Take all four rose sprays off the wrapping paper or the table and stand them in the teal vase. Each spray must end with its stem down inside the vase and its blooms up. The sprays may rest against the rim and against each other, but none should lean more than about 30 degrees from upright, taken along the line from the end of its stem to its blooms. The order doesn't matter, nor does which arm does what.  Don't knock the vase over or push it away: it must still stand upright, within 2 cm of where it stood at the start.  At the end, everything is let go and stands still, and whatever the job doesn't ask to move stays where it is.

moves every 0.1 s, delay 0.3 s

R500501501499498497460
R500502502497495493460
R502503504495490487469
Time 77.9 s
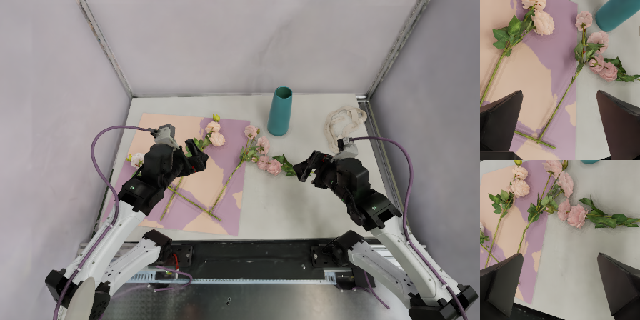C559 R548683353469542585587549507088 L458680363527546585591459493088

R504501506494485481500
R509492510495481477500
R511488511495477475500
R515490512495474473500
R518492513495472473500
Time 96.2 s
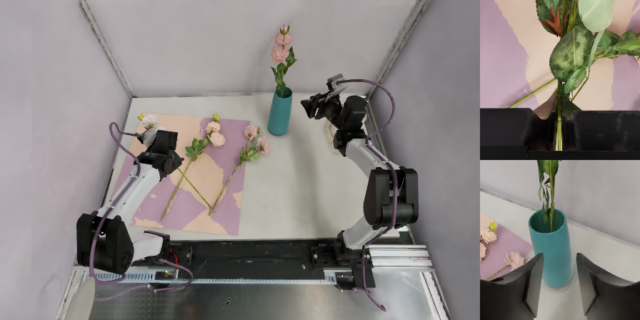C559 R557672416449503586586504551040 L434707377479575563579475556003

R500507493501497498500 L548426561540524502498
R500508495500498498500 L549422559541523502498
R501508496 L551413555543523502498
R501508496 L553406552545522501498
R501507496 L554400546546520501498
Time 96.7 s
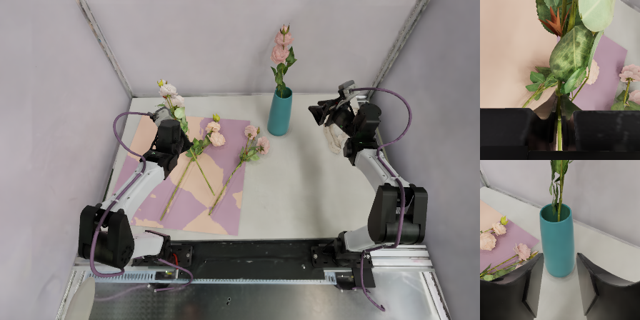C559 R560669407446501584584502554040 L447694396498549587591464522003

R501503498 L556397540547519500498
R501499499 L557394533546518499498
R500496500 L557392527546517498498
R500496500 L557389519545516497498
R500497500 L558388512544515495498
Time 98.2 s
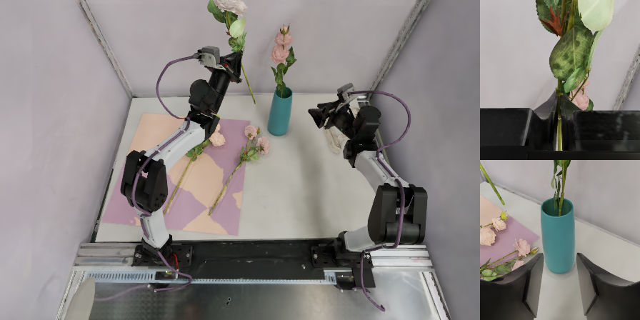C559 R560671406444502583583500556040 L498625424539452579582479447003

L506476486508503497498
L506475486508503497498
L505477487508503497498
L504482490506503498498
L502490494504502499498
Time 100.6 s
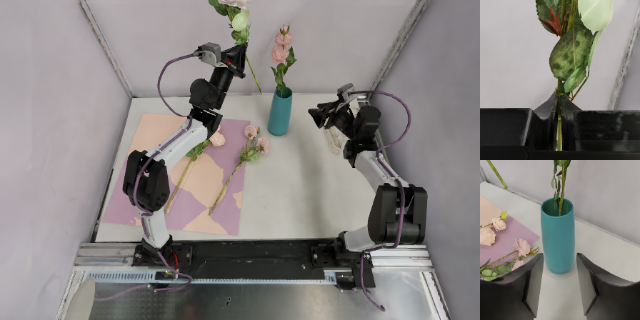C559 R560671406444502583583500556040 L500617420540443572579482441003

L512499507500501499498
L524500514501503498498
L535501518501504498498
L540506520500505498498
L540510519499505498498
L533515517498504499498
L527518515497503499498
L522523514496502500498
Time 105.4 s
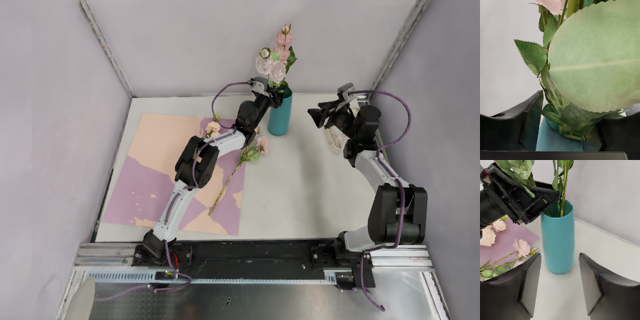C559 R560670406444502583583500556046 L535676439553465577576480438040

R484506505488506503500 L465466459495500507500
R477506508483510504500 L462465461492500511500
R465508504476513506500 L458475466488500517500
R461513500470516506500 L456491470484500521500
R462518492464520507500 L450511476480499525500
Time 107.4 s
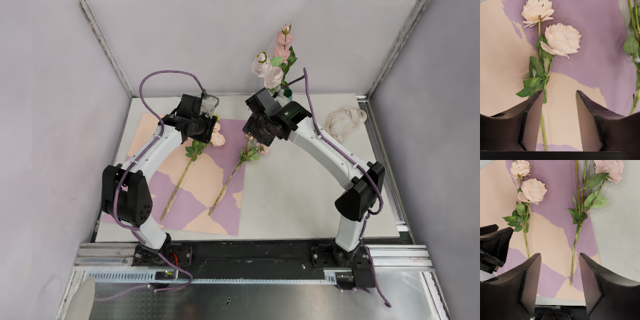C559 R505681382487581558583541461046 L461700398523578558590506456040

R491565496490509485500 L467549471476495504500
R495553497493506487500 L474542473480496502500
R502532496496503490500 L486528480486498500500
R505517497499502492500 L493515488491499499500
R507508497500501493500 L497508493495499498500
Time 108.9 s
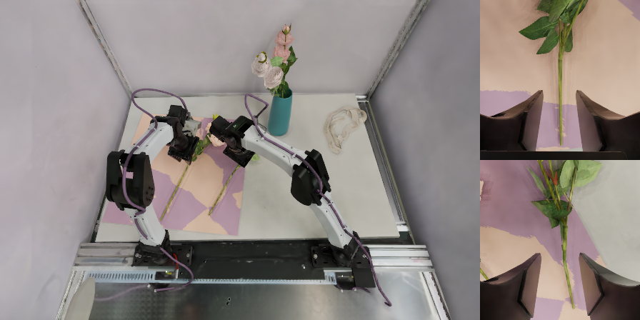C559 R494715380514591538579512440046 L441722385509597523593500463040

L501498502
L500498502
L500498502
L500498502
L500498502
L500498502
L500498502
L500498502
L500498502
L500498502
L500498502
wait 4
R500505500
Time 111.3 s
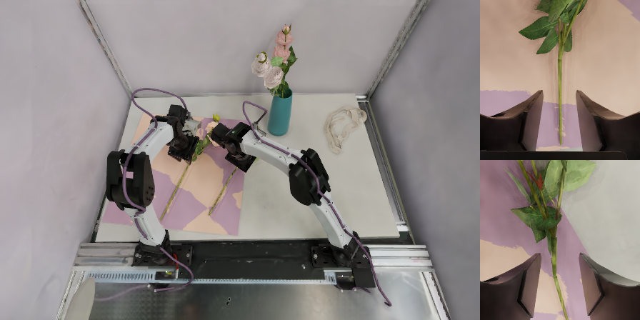C559 R496724379518592536579508439046 L441722385509597523593500463040

R496503505502500503500
R498504503
R500503502
R500502502
hold
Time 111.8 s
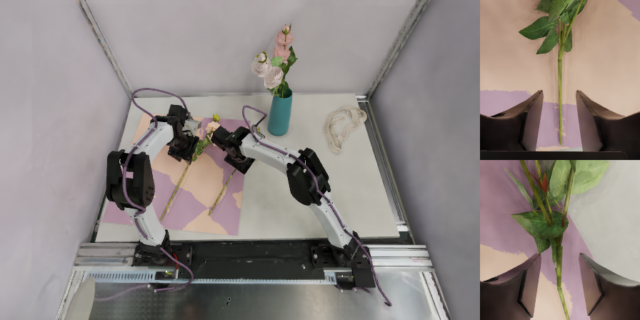C559 R495728380515591538579511440046 L441722385509597523593500463040

hold
hold
hold
R501498501
R501498500
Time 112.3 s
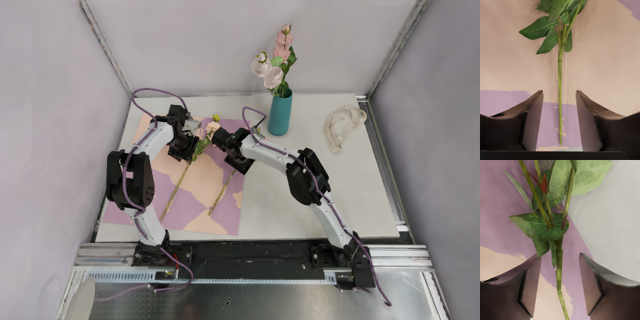C559 R494729380515591538579512440046 L442722385509597523593500463040

R501498500
R501497500
R500497500
R500497500
R499497500
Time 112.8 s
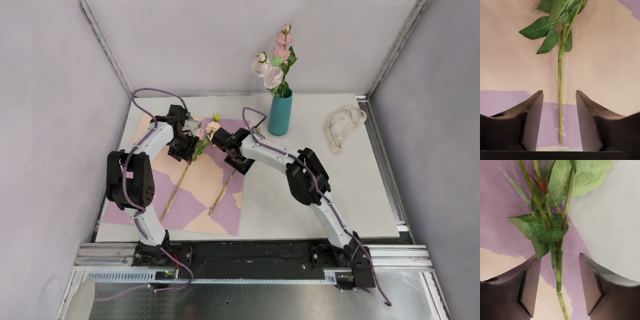C559 R494729380515591538579512440046 L442722385509597523593500463040

R500497500
R500497500
R500497500
R500497500
R500497500
R500498500
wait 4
R500500500500500499460
R500500500500500499460
R500500500500500499466
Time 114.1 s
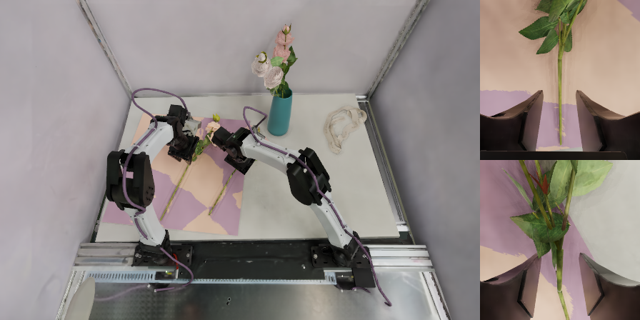C559 R494729380514591538579513440046 L442722385509597523593500463040

R499500501500500500495
hold
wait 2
R499497501
R498494501
R498484501501499500497
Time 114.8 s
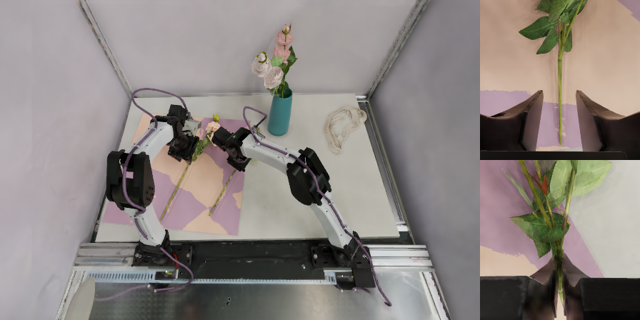C559 R495728380514591538579512440004 L442722385509597523593500463040

R497475500502498500498
R495460495505495500498
R493448489508492499498
R491434481513488499498
R488422476519484500498
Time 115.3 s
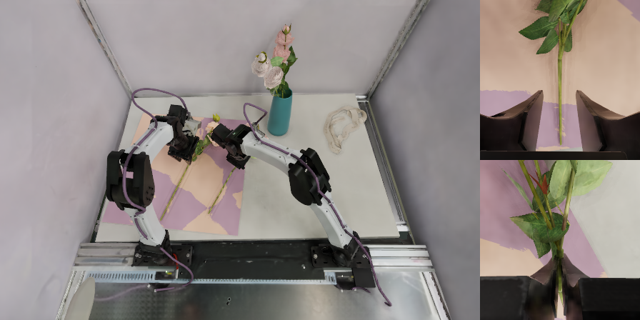C559 R494724381514591539579513440004 L442722385509597523593500463040

R487416471523481501498
R489416470524480502498
R496425472524481502498
R499434476523481502498
R502439479524480504498
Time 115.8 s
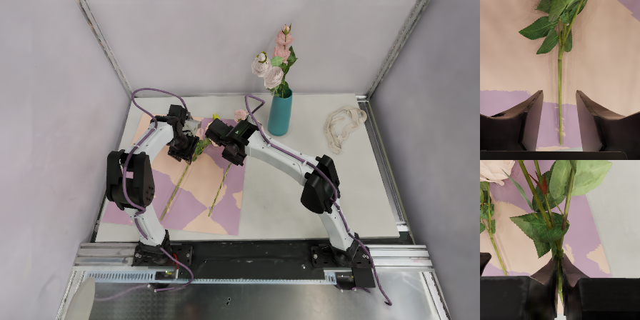C559 R490699373503585553587524456004 L442722385509597523593500463040

R501437481524480506498
R503436485525479510498
R502434490527478513498
R504440499528478514498
R502442505529478515498
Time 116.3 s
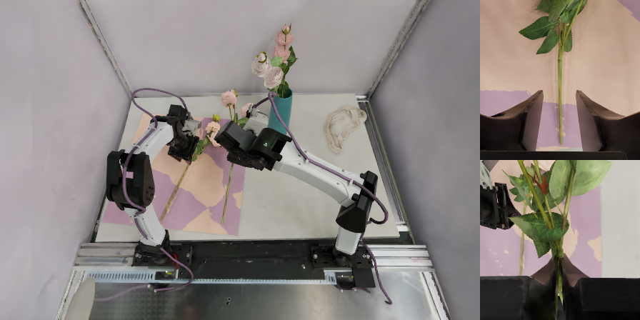C559 R492672362482569570592537487004 L442722385509597523593500463040

R500445516531479515498
R503447526532482515498
R507448536534486513498
R510447541536488513498
R515447545537492511498
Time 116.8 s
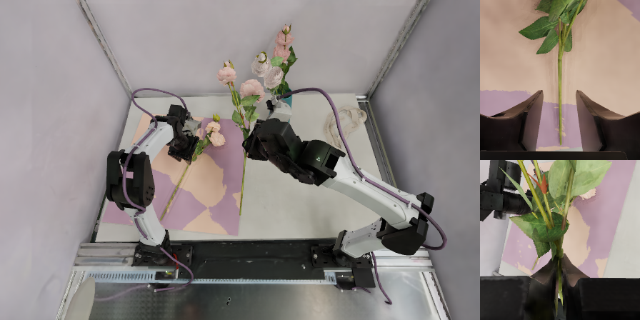C559 R500651360457542580585548521004 L442722385509597523593500463040

R521448548537495509498
R527449549536499507498
R532450550534501506498
R538454549531504504498
R541459549528506503498
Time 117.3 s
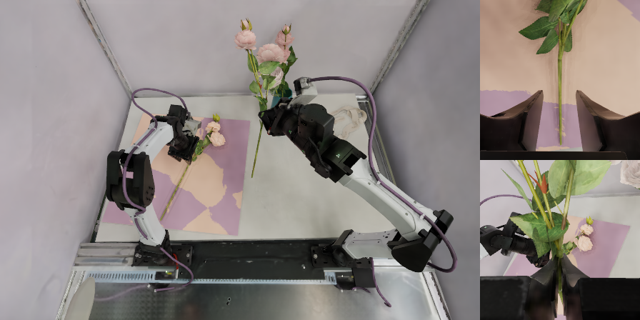C559 R512638377452510587581544539004 L441722385509597523593500463040

R543469550524508502498
R544478553520509501498
R548482552516510501498
R551481550515511502498
R552476544515511503498
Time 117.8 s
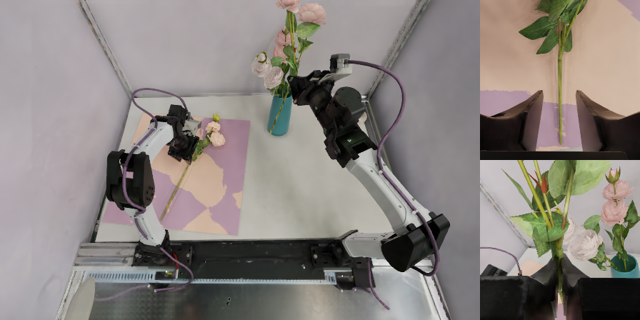C559 R534624396465483592585535539004 L441722385509597523593500463040

R552471538515510503498
R542471529514508503498
R533475522513506503498
R515480514511501503498
R503485508509498502498
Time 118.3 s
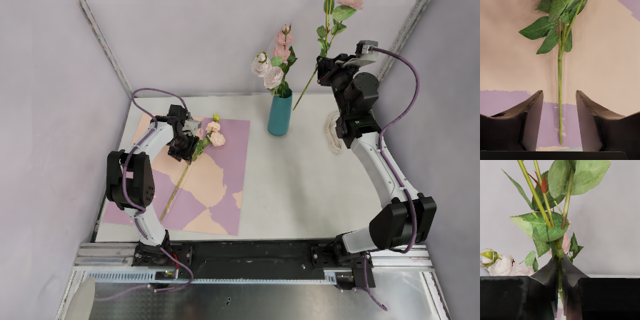C559 R558624414485476596592532523004 L441722385509597523593500463040

R496487505508497502498
R494487504508497502498
R494487504507497502498
R494488504507497502498
R494490503506497501498
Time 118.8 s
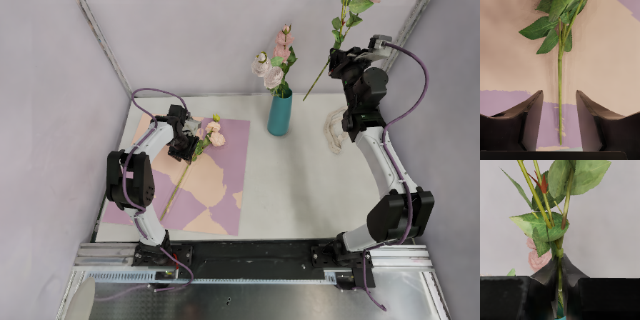C559 R566621417491472596593532519004 L441722385509597523593500463040

R495491501505497501498
R497492499504498501498
R498493498503499500497
R499495499
hold
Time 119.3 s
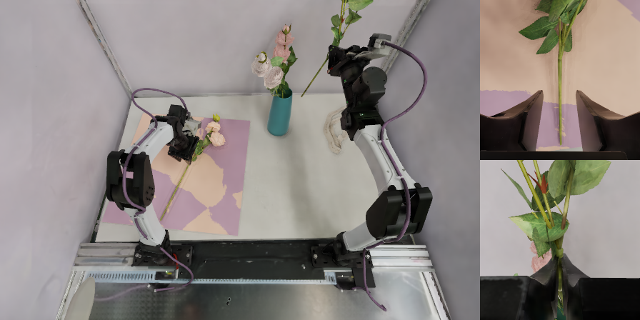C559 R565619419489468594592533522004 L441722385509597523593500463040

hold
R500503501
R500504501
R500504501
R500504501
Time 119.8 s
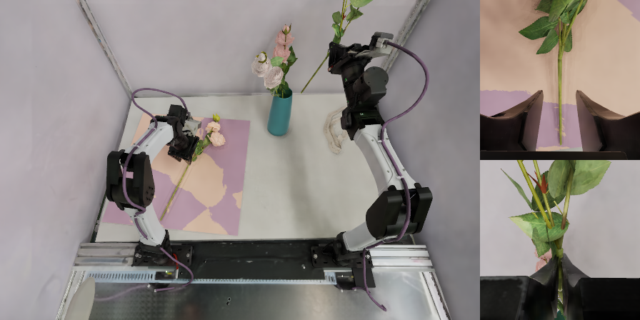C559 R564617418488465593592532524004 L441722385509597523593500463040

R500504501
R500504501
R500504501
R500504501
R501504501
R501503501
R501503500
R500502500
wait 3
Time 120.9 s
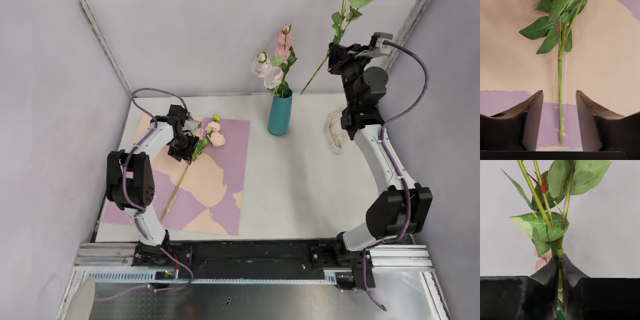C559 R564617418488466593592532523004 L441722385509597523593500463040

R495500505500499501497 L500502500500500500506
R491500511500498501497 L500504500500500500506
R482500521500496501497 L500506500500500500505
R475498529501494502497 L500508500
R470500530500494502497 L500510500
R471504528499494502497 L500512500
R476510523498496502497 L500516499
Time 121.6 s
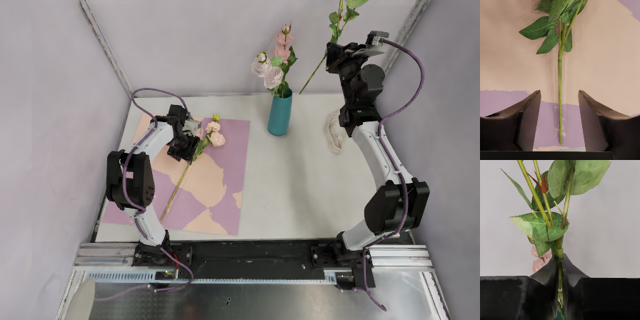C559 R563620423487467594592532524004 L442722385509597523593500463046

R480514519497497501497 L500519499
R482520517495497500497 L500522499
R482524517494498499497 L500523499
R482529517493498497497 L500522499
R482534517492499496497 L500521499
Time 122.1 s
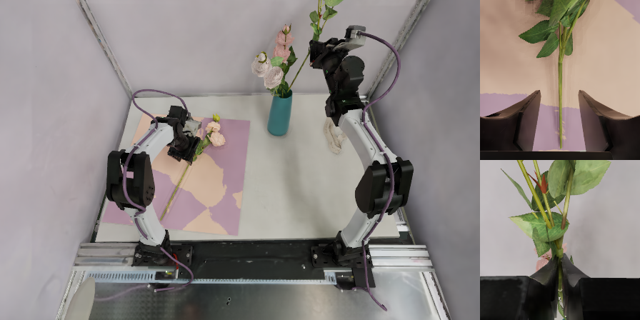C559 R554627434482472594590533527004 L442723385509597524593500463046

R483538516492499496497 L500520500
R484540516492500496497 L500519500
R486540513492500496497 L500519499
R488542512492500496497 L500518499
R490544509493501496497 L500518498
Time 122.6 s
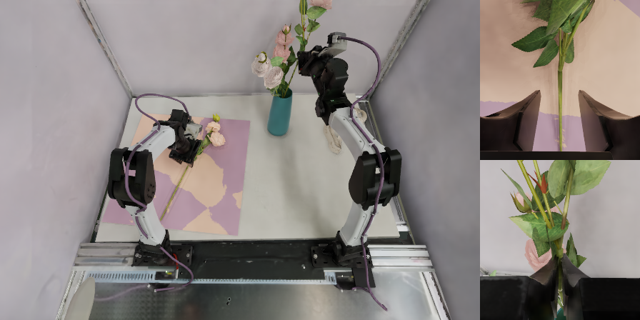C559 R547642441478485596591533526004 L442728385509597523593500463046

R491546508493501496497 L500518498
R492549506493501496497 L500517498
R493550505493501496497 L500515498
R494545503495501497497 L500514498
R495543501495501497497 L500513497
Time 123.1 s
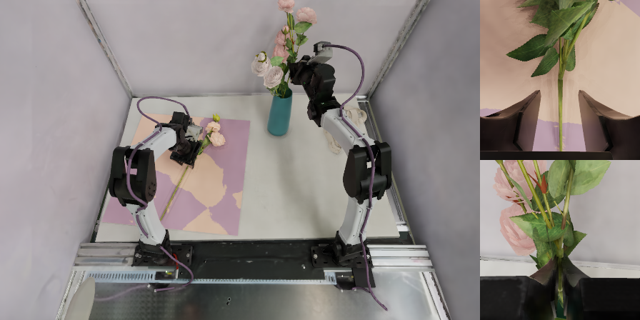C559 R543658445476496597592531524004 L442732386509597523593500463046

R495535500497500498497 L499513496
R496524500 L499514496
R498511500 L499513496
R498502500 L499512496
R498499500503501501497 L499511496
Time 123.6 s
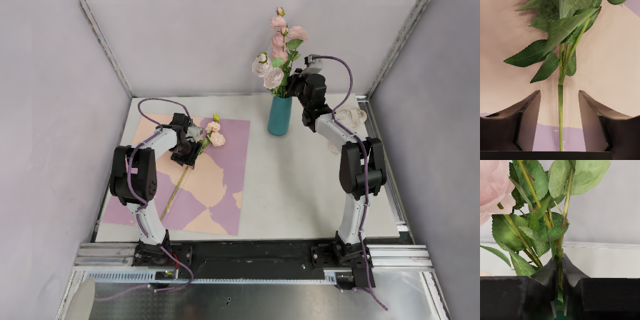C559 R541674446476507597593529521004 L442733386509597524593500463046

R498500500 L499510496
R498501500 L499510496
R498501499 L499509496
R498502499 L500505498
R499502500
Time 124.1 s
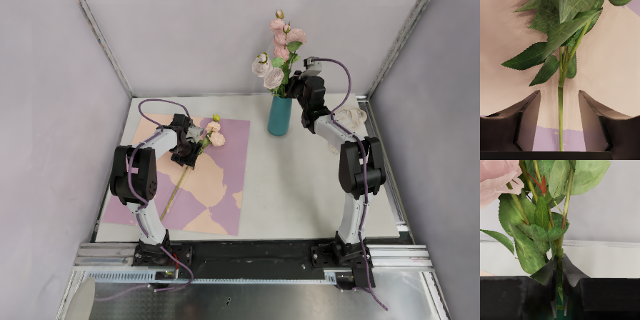C559 R541675446476506597593529522004 L442734386509597524593500463046

hold
hold
hold
hold
hold
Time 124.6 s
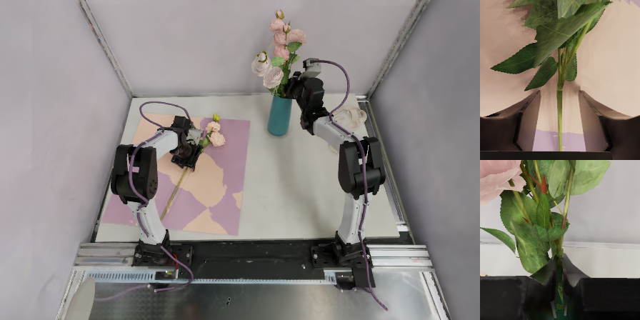C559 R541676446477504597593528521004 L442736385509597523593500463046

R500500500499500500537 L500499500500501500460
R500500500499500500537 L500499500500500500460
R500500500499500500531 L500499500500500500466
hold
hold
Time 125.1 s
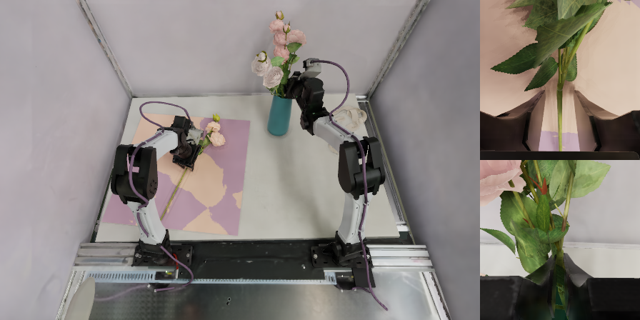C559 R541676446477504597594528521023 L442736385509597523593500463020

hold
hold
hold
R500499496 L500496500
R501497493 L500493500
